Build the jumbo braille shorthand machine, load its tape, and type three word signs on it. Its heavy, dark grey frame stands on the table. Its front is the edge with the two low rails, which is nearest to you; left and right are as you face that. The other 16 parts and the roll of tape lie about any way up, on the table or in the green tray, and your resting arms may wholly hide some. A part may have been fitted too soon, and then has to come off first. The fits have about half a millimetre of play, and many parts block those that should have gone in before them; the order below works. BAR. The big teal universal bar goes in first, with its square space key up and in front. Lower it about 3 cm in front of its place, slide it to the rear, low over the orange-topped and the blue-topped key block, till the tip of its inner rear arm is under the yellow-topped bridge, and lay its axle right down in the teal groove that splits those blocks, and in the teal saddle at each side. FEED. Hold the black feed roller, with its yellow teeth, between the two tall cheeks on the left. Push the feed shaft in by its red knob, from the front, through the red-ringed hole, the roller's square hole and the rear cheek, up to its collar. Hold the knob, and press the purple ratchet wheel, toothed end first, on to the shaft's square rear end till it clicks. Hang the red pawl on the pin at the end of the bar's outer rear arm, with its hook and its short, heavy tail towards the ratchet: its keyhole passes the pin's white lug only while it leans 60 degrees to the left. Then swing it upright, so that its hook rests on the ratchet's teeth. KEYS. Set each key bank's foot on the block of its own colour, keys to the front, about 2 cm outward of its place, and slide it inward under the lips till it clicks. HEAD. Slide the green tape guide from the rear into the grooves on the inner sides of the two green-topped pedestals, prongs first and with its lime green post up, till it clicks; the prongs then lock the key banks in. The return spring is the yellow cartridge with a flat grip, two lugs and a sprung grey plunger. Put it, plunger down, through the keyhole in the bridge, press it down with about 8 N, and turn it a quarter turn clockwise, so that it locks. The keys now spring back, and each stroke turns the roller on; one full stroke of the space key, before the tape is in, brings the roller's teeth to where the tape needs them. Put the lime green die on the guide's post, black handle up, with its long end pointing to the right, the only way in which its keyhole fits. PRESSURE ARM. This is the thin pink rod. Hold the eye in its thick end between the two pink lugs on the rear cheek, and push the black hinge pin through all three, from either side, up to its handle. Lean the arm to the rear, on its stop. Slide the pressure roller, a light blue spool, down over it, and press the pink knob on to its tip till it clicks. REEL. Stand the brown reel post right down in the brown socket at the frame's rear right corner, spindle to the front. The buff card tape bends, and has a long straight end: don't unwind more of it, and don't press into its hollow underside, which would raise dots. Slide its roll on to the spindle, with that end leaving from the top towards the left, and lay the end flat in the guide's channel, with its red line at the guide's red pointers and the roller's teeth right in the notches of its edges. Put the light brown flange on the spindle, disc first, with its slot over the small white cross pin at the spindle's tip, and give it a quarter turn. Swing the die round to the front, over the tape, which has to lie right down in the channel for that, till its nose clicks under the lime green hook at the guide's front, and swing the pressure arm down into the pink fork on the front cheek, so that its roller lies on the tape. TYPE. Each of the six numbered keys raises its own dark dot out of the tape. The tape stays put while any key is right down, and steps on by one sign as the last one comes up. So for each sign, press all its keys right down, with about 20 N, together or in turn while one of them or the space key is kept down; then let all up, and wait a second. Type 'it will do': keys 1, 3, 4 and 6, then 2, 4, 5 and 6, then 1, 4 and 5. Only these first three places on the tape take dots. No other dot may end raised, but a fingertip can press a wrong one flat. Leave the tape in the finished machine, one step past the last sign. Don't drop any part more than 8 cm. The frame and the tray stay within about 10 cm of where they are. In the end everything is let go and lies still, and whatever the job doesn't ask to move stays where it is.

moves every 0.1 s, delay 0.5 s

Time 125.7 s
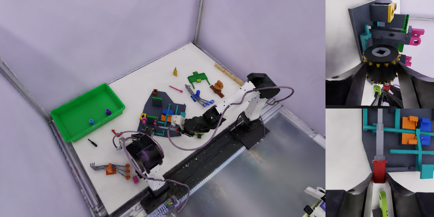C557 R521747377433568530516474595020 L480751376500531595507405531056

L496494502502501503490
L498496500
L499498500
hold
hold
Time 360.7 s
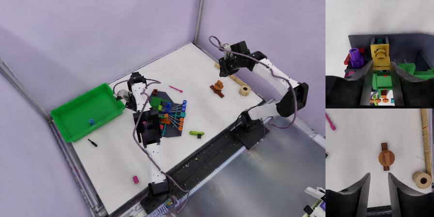C557 R582713451467575557586499551032 L468742402476597504521501598032

L501504499
L501504499
L501504498
L501504499
L501504499
L501504499
L501504498
L501504499
L501502499
L501501499501501500490
hold
L501503499
L501504498
L501504498501500500490
L501504498
L501504499
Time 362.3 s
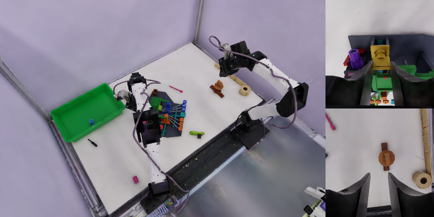C557 R582713451467575557586499551032 L468743402476597503521502598032

L501505499
L501504499
L500504499
L500504499
L500505498
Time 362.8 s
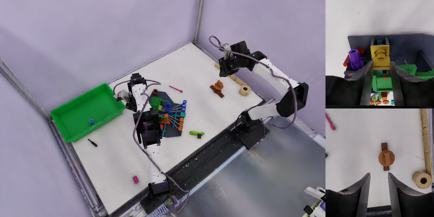C557 R582713451467575557586499551032 L468743401476597506521500598032

L501505499
L501504499
L501505499
L501505499
L501505499
L501505499
L501502499
L501500499
L501499498
L502499498
L502499498
L502499498
L502499498
L502500498
L502500498
L502501498
L502501498
L502502498
L502502498
L502503498
L502503498
L502504498
L502505498
L502506498
L502506498
L502505498
L502506498
L502506498
L502506498
L502506498
L502506498
L502506498
L502506498
L502505498
L502505498
L502506498
L502506498
L499500499
L497495500500500500490
L500494499
L502494499498500500490
L503495499
L502496499
L502496500
L502497500
L502497500
L502497500
L502497500
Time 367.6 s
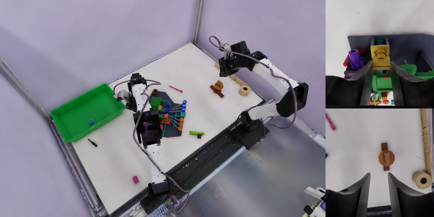C557 R582713451467575557586499551032 L469743401476597505521500598031

L502497499
L501497500
L501497500
L499497501
L499495502
L499494502
L499495502
L499496502
L499497502
L499497501
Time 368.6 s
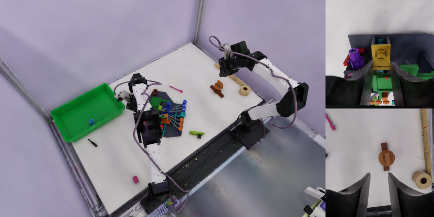C557 R582713451467575557586499551032 L469744401476597503521502598032

L499497501
L499497501
L499497501
L499497501
L499497501
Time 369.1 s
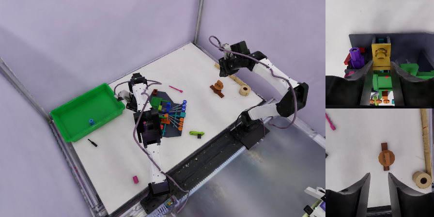C557 R582713451467575557586499551032 L469743401476597503521502598032

L499498501
L500498501
L500498501
L500498501
L500498501
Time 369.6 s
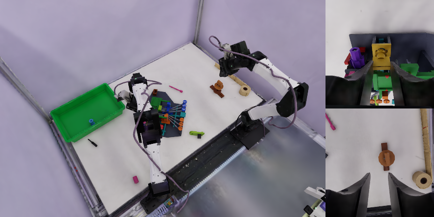C557 R582713451467575557586499551032 L469743401476597503521502598032

L500498501
L500498501
L500498501
L500498501
L500498501
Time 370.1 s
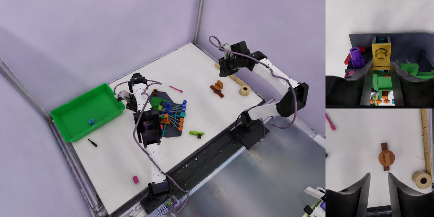C557 R582713451467575557586499551032 L469743401476597503521502598032

L500498501
hold
hold
L500500500
L500502500
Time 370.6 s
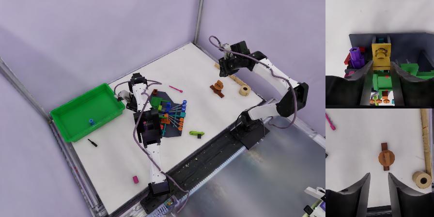C557 R582713451467575557586499551032 L469743401476597503521502598032

L500503500
L500504499498500500490
L500506498
L501506497
L500507497
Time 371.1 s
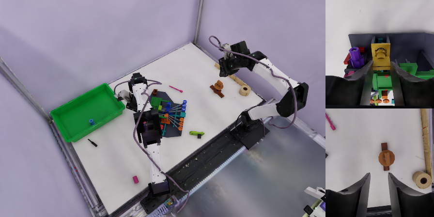C557 R582713451467575557586499551032 L469742401476597504521501598032

L500508497497500500490
L501510498497500499490
L500511498496500499490
L500512498496500499490
L501514498496500499490
L501514498496500499490
L501514498496500499490
L500514498496500499490
L500514498496500499490
L500513498496500500490
L501513498496500500490
L501511498497500500490
L500510498497500500490
L500510498497500500490
L500510498
L500509498
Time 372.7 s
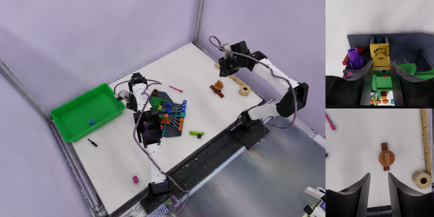C557 R582713451467575557586499551032 L469743402476597504521501598032

L500509498
L500509498
L500509498
L500509498
L500509498
L500509498
L499508496
L498506494497500498490
L499507493497500498490
L499507493497500498490
L501507493496501499490
L500507492496501499490
L501507492496501499490
L501507491496501499490
L501508490495501499490
L501508490495501499490
L501509489495501499490
L501510488494501498490
L501511489494501498490
L501512490495501498490
L501512491495501498490
L501513492495500498490
L501513492495500498490
L502513492495500498490
L501513492495500498490
L501513492495500498490
L502513492495500498490
L501513492495500498490
L501513492495500498490
L502513492495500498490
L502513492495500498490
L501513492495500498490
L501513492495500498490
L502513492495500498490
L501513492495500498490
L501509495498500498490
L500505497500500498490
L500504496501500497490
L500504495503500497490
L500504494504501497490
L499504494504501498490
L499504492502501498490
L500504491
L499505489
L499505487498500498490
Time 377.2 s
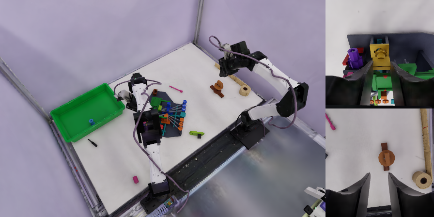C557 R582713451467575557586499551032 L469743401477597506521499598032

L499505487497500498490
L499506486495501499490
L499506485495501499490
L498507485494501499490
L500507486494501499490
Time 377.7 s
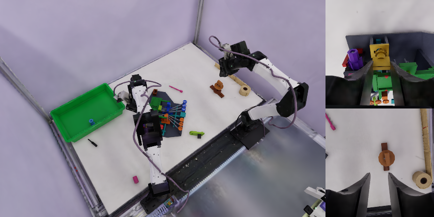C557 R582713451467575557586499551032 L469743401477597510521495598032

L501508488493501499490
L502508489493500499490
L502508491492500499490
L502509492491500499490
L502509493491500499490
L501510493491500500490
L501510494492500500490
L501510494493500500490
L502510494495500500490
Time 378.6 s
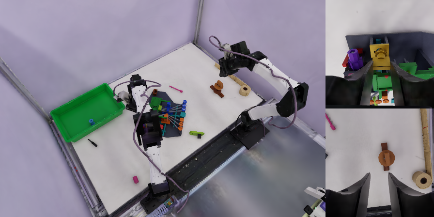C557 R582713451467575557586499551032 L469743401478597509521495598032

L502510494495500500490
L502510494496500501490
L502510494496500501490
L501510494496500500490
L501510494496499500490
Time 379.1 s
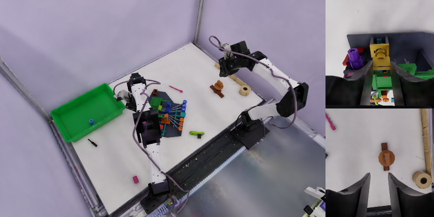C557 R582713451467575557586499551032 L469743402479598505521500598032

L501510494496499500490
L501510494496499500490
L501510494496499500490
L501510494496499500490
L501510494496499500490
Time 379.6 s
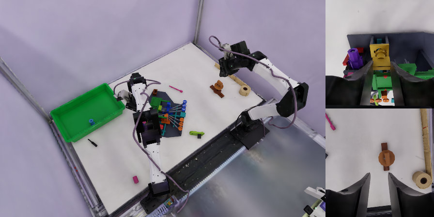C557 R582713451467575557586499551032 L469743402478597504521500598032

L501510494496499500490
L501510494496499500490
L501510494496499500490
L500502496498499500490
L498493499500499500490
L498492498
L498491498499498500490
L498491498
L498491498
L498491497
L499491497
L499493497
L499495498
L499496499
L499498499
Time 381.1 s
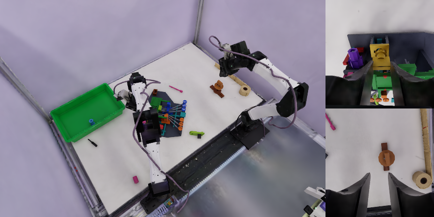C557 R582713451467575557586499551032 L469743402478598503521502598032

L500500498
L500502498
L500503498
L499505498
L499505498
L499505498
L500505498
L500505498
L500505498
L499505498
L499505498
L499505498
L500505498
L500505498
L500505498
L499505498
L499505498
L499499499
L500492500
L500489499
L500485498
L499485498
L499486498
L499489500
L499490500
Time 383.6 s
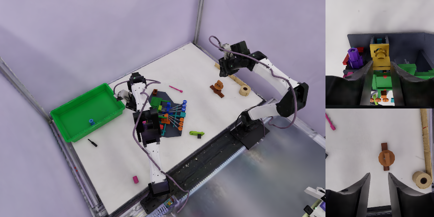C557 R582713451467575557586499551032 L469743402478598503521502598032

L499491501503499500490
L499491501503499500490
L499492501503499500490
L500493501503500500490
L500494501503500500490
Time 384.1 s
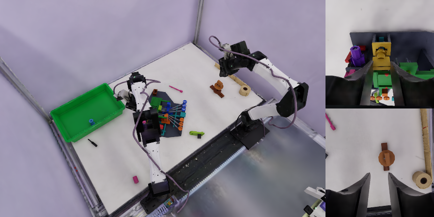C557 R582713451467575557586499551032 L469742401479598501521504598032

L500494501503500500490
L500494501503500500490
L500494501503500500490
L500494501503499500490
L500494501503500500490
L499492502503500501490
L499492502503500501490
L499492502503500501490
L499492501
L500492501
L500495500
hold
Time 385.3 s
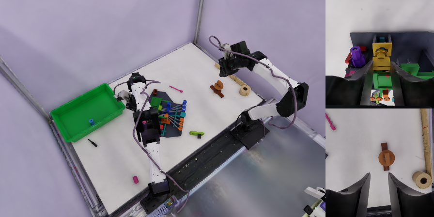C557 R582713451467575557586499551032 L469743400479598501521504598032

hold
hold
hold
hold
hold
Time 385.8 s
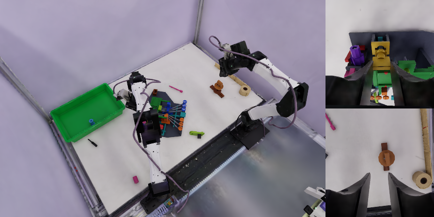C557 R582713451467575557586499551032 L469741401478598503521501598032

hold
hold
hold
hold
hold
hold
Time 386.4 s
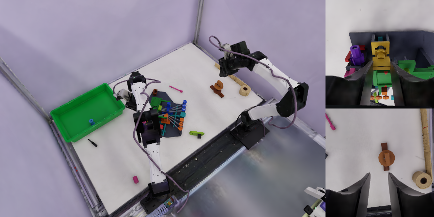C557 R582713451467575557586499551032 L469741401478598504521501598032

hold
hold
hold
hold
hold
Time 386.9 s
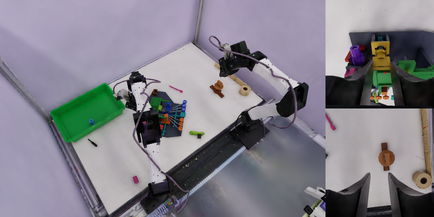C557 R582713451467575557586499551032 L469741401478598504521501598032

hold
hold
hold
hold
hold
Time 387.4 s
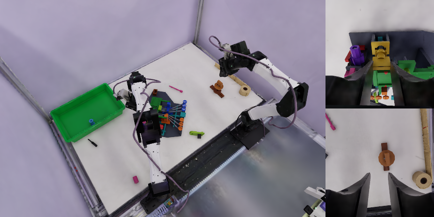C557 R582713451467575557586499551032 L469741401478598504521501598032

L501502500
L501503501
L501504500
L500506500
L500508500
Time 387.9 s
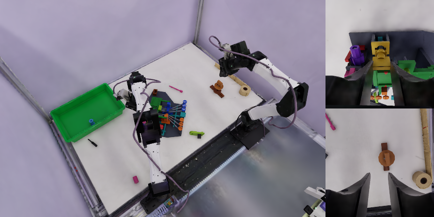C557 R582713451467575557586499551032 L469741401478598504521501598032

L499508501501500501490
L499508503
L499507503
L499504503
L498504503
L498504503
L498504504
L499504504
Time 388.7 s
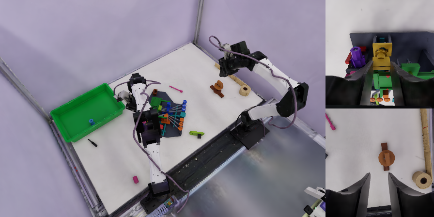C557 R582713451467575557586499551032 L469743400478598502521502598032

L499504504
L498503504
L498503503
L498503503
L499503504
L499503504
L499503503
L498503503
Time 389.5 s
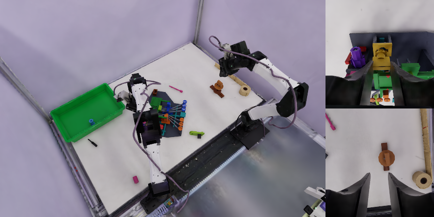C557 R582713451467575557586499551032 L469743400478598503521502598032

L499502502499500500490
L500501501498500499490
L500500502497500499490
L499500503496500499490
L500500504495500498490
L500500501494500498490
L501499502494500498490
L500499504494500498490
L500499505495500498490
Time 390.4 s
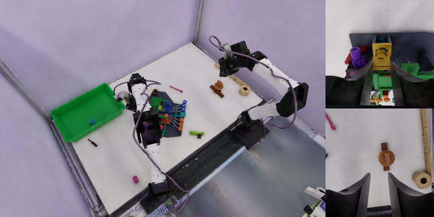C557 R582713451467575557586499551032 L469743401478597503521501598032

L499499505496500498490
L499499506
L500498507
L500498507
L500494508
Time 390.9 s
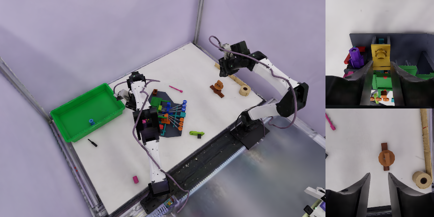C557 R582713451467575557586499551032 L469743402479598497521507598032

L499493508503500500490
L499494508503500500490
L500494507503500500490
L500494506504500500490
L500494506504500500490
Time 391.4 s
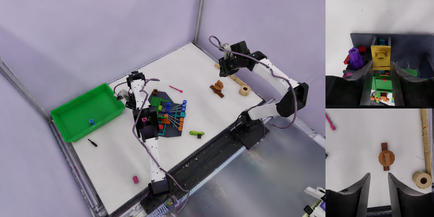C557 R582713451467575557586499551032 L469745402480598492521512597032

L499494506503500500490
L499494506503500500490
L500494506503500500490
L500494506504500500490
L500494506503500500490
L499494506503500500490
L500494506503500500490
L500494506503500500490
L500494506503500500490
L499495506503500500490
L499496505503500500490
L500500505
L500501505
L500501505
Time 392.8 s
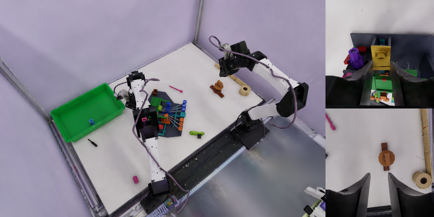C557 R582713451467575557586499551032 L469744402480598492521512597032

L500501505
L500501505
L500501505
L500501504
L500501504
L500501504
L500501504
L500502501501499501490
L501502498500499501490
L501502497501497501490
L501502496502495501490
L501503496503495501490
L502504495503495501490
L502503495503496501490
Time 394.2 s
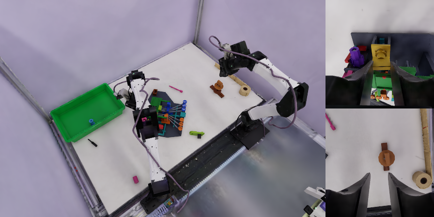C557 R582713451467575557586499551032 L469743402480598492521512597031

L502500495503498501490
L501500495503499501490
L499501494503500501490
L499503494502501500490
L499505494501502500490
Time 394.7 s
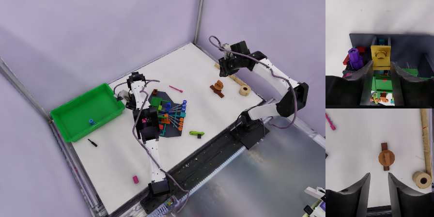C557 R582713451467575557586499551032 L469745401479598496519508598031

L500506495
L500508495498500500490
L500508495
L500508495497499500490
L501508495497499500490
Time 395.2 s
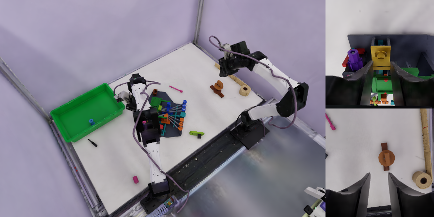C557 R582713451467575557586499551032 L469745401478598502519503598031

L501508495497499500490
L501508495497499499490
L500508495497499499490
L500508495497499500490
L501508495497499500490
L500508495497499500490
L500508495497499499490
L500508495497499499490
L501508495497499500490
L501508495497499500490
L501507496498500500490
L502506498498501500490
L502510496497501501490
L502514495496500501490
L501517493495500501490
L502520492494500501490
L502521492494500501490
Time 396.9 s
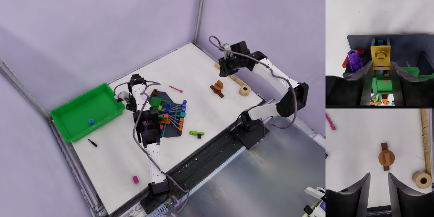C557 R582713451467575557586499551032 L469745401478597503521501598031

L502521492493500501490
L502520492493500501490
L502519492493500501490
L502519492493500501490
L501519492493500501490
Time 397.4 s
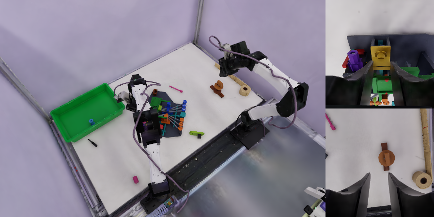C557 R582713451467575557586499551032 L469745401478597504521501598031

L502519492493500501490
L502519492493500501490
L502519492493500501490
L502519492493500501490
L501519492493500501490
L502519492493500501490
L502519492493500501490
L502519492493500501490
L502519492493500501490
L501519492493500501490
L502519492493500501490
L500500500500500500490
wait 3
L501504498499500501490
L501507496497500502490
L502511495496499503490
L503515494495499505490
L503516493495499505490
L503517493495498504490
L502517493495498503490
L502517493495498501490
L502517493495498501490
L502517493494498501490
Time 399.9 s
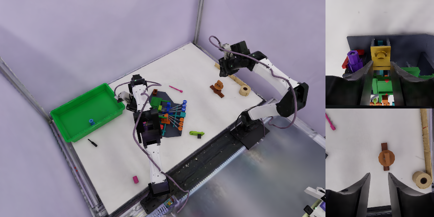C557 R582713451467575557586499551032 L469745401476597505521501598031

L502516493494498501490
L502516493494498501490
L502516493494498501490
L502516493494498501490
L502516493494498501490
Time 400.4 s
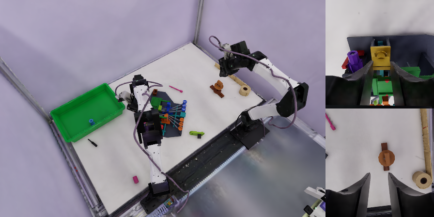C557 R582713451467575557586499551032 L469745401474596505522501598031

L502516493494498501490
L502516493494498501490
L502516493494498501490
L502516493494498501490
L502516493494498501490
L502516493494498501490
L502516493494498501490
L502516493494498501490
L502514493495503502490
L503512494495507502490
L502512494495516502490
L501512494495523502490
L501512495495531502490
L502512495494535502490
L502512495494538502490
L502512494494539501490
L502512494494539501490
L502511494494539501490
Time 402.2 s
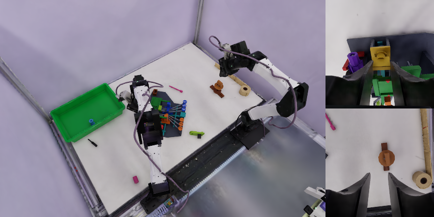C557 R582713451467575557586499551032 L469746401473596508529500596032

L504511494494538500490
L505510493495537499490
L506510492495536499490
L507510491494536498471
L507510490494535498472
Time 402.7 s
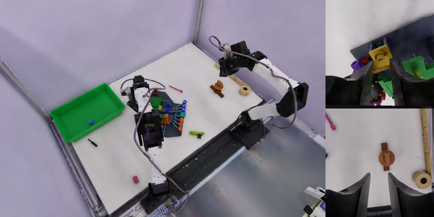C557 R582713451467575557586499551032 L469746401476595518561501579032

L508510488493535497473
L507511485492534497477
L507511483491533498479
L506511481491533498482
L507511481491533498483
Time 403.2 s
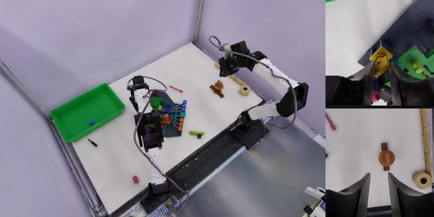C557 R582713451467575557586499551032 L468746403482595527587503549025

L507511480490534498484
L507511479490534498485
L506511478489530498486
L504511476488524498489
L501511475488516498491
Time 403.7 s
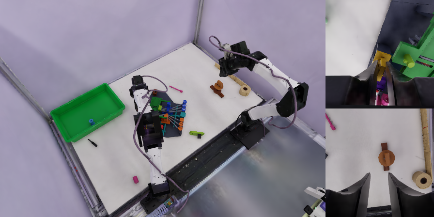C557 R582713451467575557586499551032 L468746405491594533598504517016

L500511475487511498492
L499508477488506498492
L498505478489503499492
L499501480490502499492
L500498482491502500492
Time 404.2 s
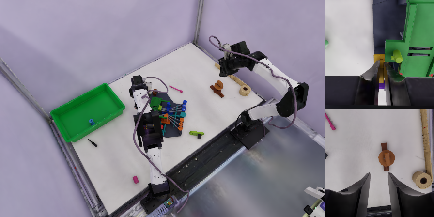C557 R582713451467575557586499551032 L470746407502593536598504482009

L500498482491502500492
L499498482491502500492
L499498482491501500492
L499498482491501500492
L500498482491502500492
L499498482491502500492
L500498482491502500492
L500499481492501500492
L500500482492501500492
L500501482493502500492
L501502482493502499492
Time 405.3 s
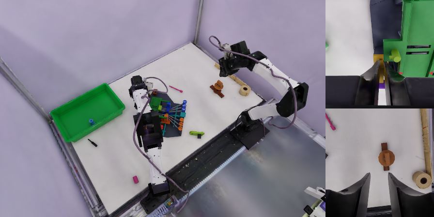C557 R582713451467575557586499551032 L470746407504593536598504478008

L501502482493501499492
L501502483493501499492
L501502483493501499492
L501502484494501499492
L500502485494500499492
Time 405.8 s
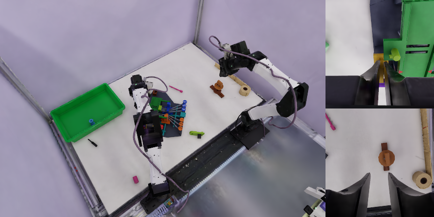C557 R582713451467575557586499551032 L470745407505594535598503478009

L501502485494500499492
L501502486494499500492
L501502486494499500492
L501502486494499500492
L501502487494499500492
